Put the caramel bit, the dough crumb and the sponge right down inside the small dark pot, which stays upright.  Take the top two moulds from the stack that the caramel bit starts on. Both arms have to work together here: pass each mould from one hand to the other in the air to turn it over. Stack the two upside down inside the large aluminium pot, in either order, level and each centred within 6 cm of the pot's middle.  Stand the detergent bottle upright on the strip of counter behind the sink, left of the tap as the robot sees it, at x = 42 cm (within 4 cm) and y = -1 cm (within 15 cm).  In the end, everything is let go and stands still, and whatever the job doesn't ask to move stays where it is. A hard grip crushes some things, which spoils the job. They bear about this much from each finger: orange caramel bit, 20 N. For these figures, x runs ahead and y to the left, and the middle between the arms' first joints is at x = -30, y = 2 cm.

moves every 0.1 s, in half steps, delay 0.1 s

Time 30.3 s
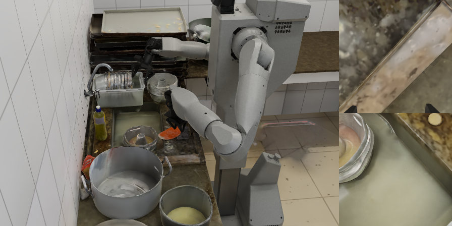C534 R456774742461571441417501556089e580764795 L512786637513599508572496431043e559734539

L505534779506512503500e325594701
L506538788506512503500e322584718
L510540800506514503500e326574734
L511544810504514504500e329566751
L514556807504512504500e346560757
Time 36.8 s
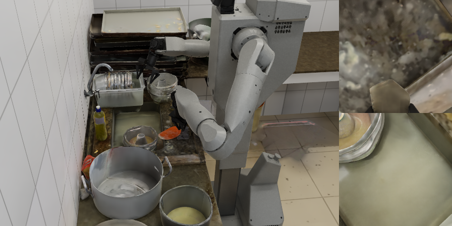C534 R466777740468580450415499553089e584760800 L516795646506600506581499441021e552733542

R562516493522492491500 L503438257490480507500e674334370
R562514490521490490500 L506442257490480507500e678330383
R540514496515496493500 L511448281492482506500e662344403
R567518479520494488500e535566423 L512454276492484506500e665340414
R550512479514494491500e526548441 L511460303493486504500e646356432
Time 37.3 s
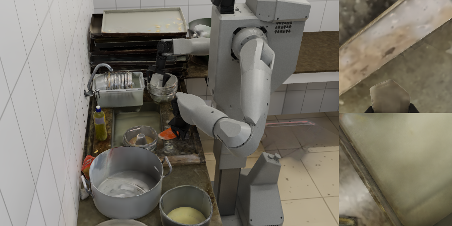C534 R482782739480592467411497546089e589756804 L515789620504600504585499447021e569717528

R567518479521494490500e531542444 L511462297493486504500e646352443
R548512482514496491500 L512468329494488503500e622374456
R558528483515494490500 L511474317496488504500e622372468
R537524496514496494500 L508480353496490504500e596400478
R554534496518494490500 L503482337496490504500e594398485
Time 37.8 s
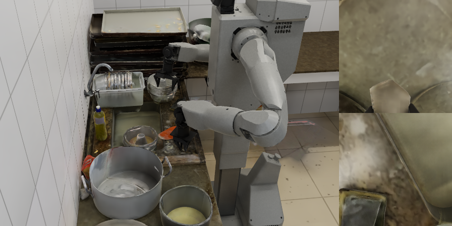C534 R496787736489597481409498541089e594763794 L517786595502600503587499451021e588699520

R557562504522492488500 L500484326496492504500e590400492
R554586507521492487500 L497488318494492506500e581406497
R536582518515496490500 L510498313494492503500e569412503
R516564524510498496500 L524508304496492499500e562416504
R509548517507498498500 L526506323494492497500e547434506
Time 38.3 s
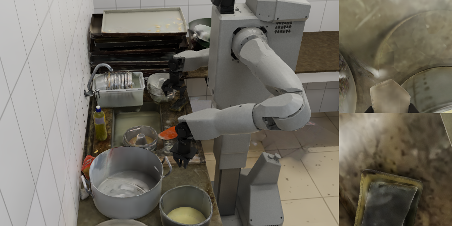C534 R507803738498600496406500535089e600762795 L516784561499600503589503454021e603682518

R509540508e522516471 L515500365493492499500
R507532504503498497500e520518467 L498496432
R510528501 L496500458
R504518501 L498498465
R503514503501500499500 L498496468
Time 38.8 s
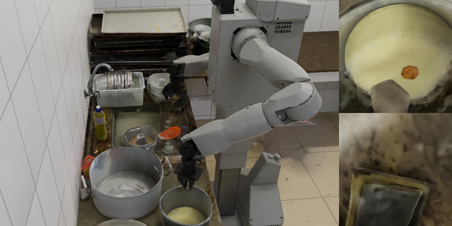C534 R508811740499600499406500534089e605764790 L519785535500600500591500458021e610673519

R501508501e508512477 L497496475
Re509516473 L497496483
R500500494 L497496492
R501502496 L498496496
L499496499
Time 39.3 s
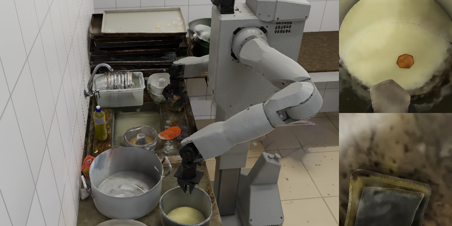C534 R508813740500600499406500534089e607766786 L519785531500600500591500458021e610672519

L497496500
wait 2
R504512501500510503500 L487518488500498506500
R506526503497520506500 L474538475503498511500
R514540500494526506500e559526418 L467574463506498514500
R520546494492528503500e567530395 L462598467507500515500
R514548491493520502500e551530397 L474612481506502508500
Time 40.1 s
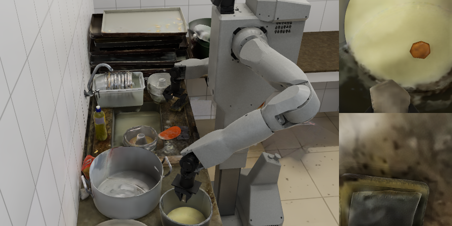C534 R508817742495600499411496545089e612768779 L513794524490599502591510460021e608676519

R511552491494512500500e536524410 L486614495504502504500
R505544491497506500500 L490592507
R503534491 L496570510
R499522499e507512452 L495548509
R500514497e507514446 L494538503
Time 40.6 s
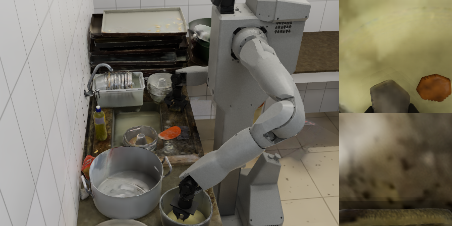C534 R510827742494600497414496551089e619773763 L512817522488599505590514459021e600690518

R503510491497502500494 L494530503
R503508491497502500494 L497528503
R501508493499502499488e502506469 L496522507500500500518
R498508496500500500488e502508463 L497518506500500500518
R496506496500500503488 L499510504500500500512
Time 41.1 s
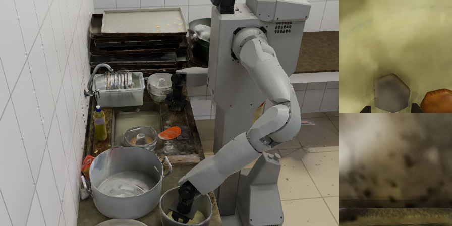C534 R511828741496600496414498552076e621774756 L511822522487599505590514460031e598693518

R492506500500502503488 L497504503
R492506503502502504488 L497502503
R492506503503502503488 L499502504
R490506504503502503489 L497502503
R492506503502502504494 L497502503
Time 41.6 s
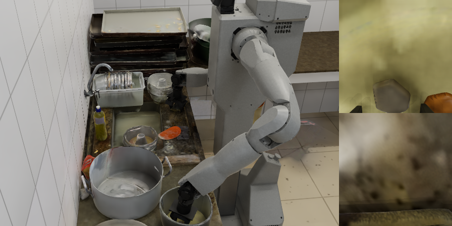C534 R511828741496600496414499552064e621775753 L511823522487599505590514460037e597694519

R492504503502500504494 L497502503
R492506503503500503494
R492506503503500503504
R490506502
R490506502
R493476496 L500468500
R495448487 L500438500
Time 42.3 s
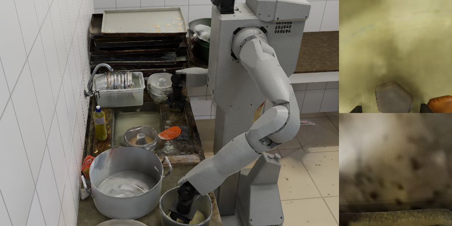C534 R511828741496600496415499552064e621775753 L511823522487599505590514460037e598693518

R495406470490496504500 L503392497
R489384462482492507500e487504502 L494356486
R478404457465484511500e483508498 L494342483497498503540
R466430451451476514500 L500348489500500503540
R469448451447474513500 L499368533514496503539
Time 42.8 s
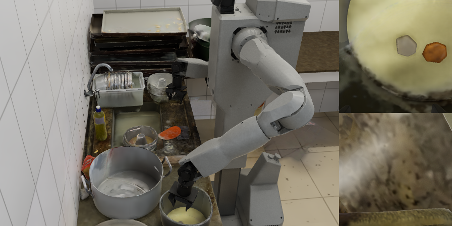C534 R509806732493597476410504543064e618776755 L511795523487599505591513460061e606679518

R469450448447476513500e469506523 L496384565526492502519
R468448444445476511500e463504539 L488426605538490503508
R471448455446472510500 L486464630547488503500e494488500
R464448463448474511500 L488482643548488502500e486500497
R465446447445474511500e447510513 L494490654555486500500
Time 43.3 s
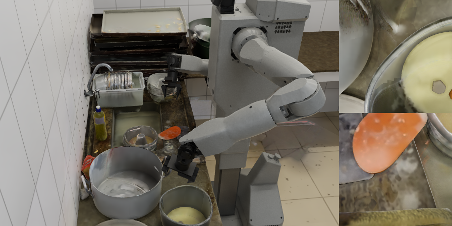C534 R502793719496573432402510516064e610778757 L508774544483593531593526474089e611670519

R465440433444474513500e443508523 L489488656554486502500
R465440439449472512500 L488488646551488502500
R457432423449476512500 L485484643551488502500
R455422394446476510500e419516478 L485482646551488502500
R459420381451478508500e421510488 L486482647551488502500
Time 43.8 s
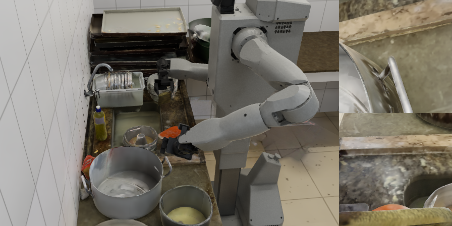C534 R494778700510531406401502490064e594782754 L503770582474569568594534502089e607676518

R460428398462480511500 L488482649552488503500
R455428405465484511500 L486482647552488503500
R459424386462484508500e417506459 L486484647551488502500
R471434397469486506500e428498486 L478488633545490502500
R482470461490494504500 L482494591530494501500
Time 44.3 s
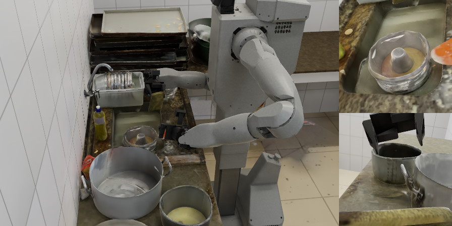C534 R486760671526497404404489474064e576784745 L498765617462533586591530529089e598691518

R477474481490498504500 L476496580527494501500
R490484482492496500500e470492532 L477498559521494501500
R494482469492494500500e466490539 L469500567524494501500e468580522
R492480476493494504500e463490533 L461502576527494501500e465596530
R484480485493498504500 L462508569527492501500e467592532
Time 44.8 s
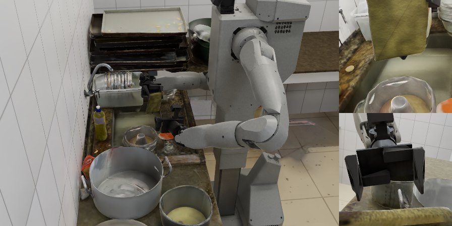C534 R484755663531490405406484471064e568783747 L492764634457515589589525538089e589707521

R487482479493498502500 L469512564523494499500e467582532
R497484477492496500500e476494513 L483508547516498498500
R498486482494496500500e477492525 L484500529510498498500
R496498499 L482498513507498501500
R490496510 L485498510
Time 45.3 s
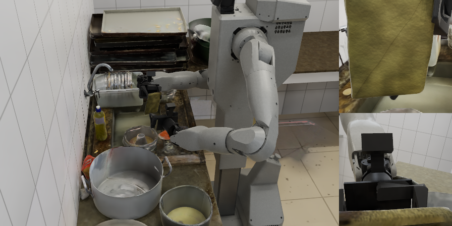C534 R482752658533486407407482469064e562782750 L486766646454502589588518544089e583722527

R497496503 L493498507
Re495496517 L497496503
Re496496516 L499496499
L499496499
R499496501 L499496499
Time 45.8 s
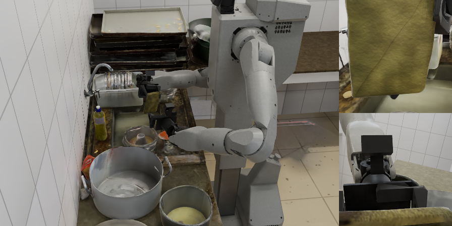C534 R481751659533486407407482470064e561781752 L485767647454501589588518545089e581724528

L497498497
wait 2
L485496522503498500500
L471496544
L466494562
L467494563
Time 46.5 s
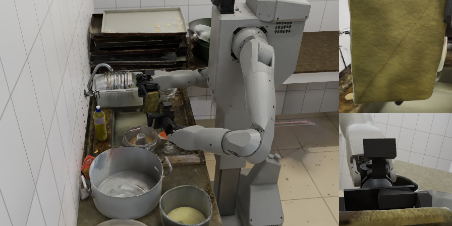C534 R481751659533486407406482470063e560781753 L481767651453500588587517546089e579727530

L473496549
L478498537
L485498530
L488500524
L493500516501500501494
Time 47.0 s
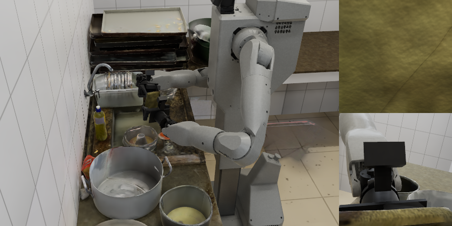C534 R481751659533486407406482470063e560781753 L476766661453499588587517546089e572735536

L496500507500500500494e502512507
L499502501500500500488
L500504500501500499488
L501504501501500499488
L500504500500498500488
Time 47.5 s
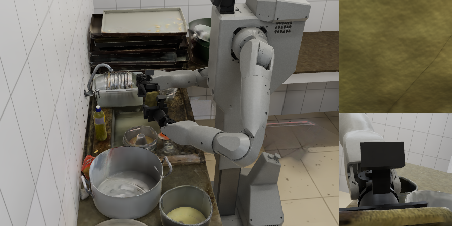C534 R480751659532486406406482470063e560781753 L475765663454499589587518546072e572737537

L499502499500498500488
L497500497500498500488
L497500497500500500494
L499500499500500500494
L499500499500500500494
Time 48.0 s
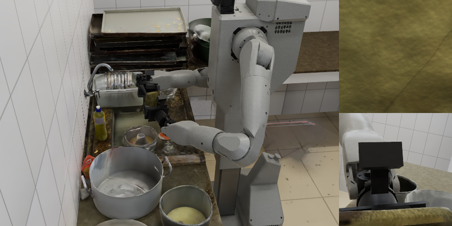C534 R480751659532486406406482470063e560781753 L476765663453499588587518546068e572737537

L499500499500500500504
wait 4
R501500501500500500523
R500500500499500501523
R486506526501502501513 L514500474
R474514553e486484555 L534500453
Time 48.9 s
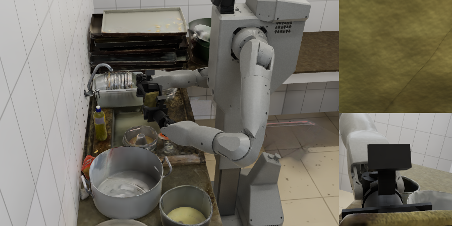C534 R481751659534486407407481469085e560780754 L475765662453499588587518547068e573736536

R458546562524506504500e469470581 L543506420490502499500
R461546540527508504500 L534510430487504499500
R455548532531510505500 L535506423486506497500
R475530512520506502500 L530498448490506499500
R468554508534506505500e466474542 L532502434477510498500
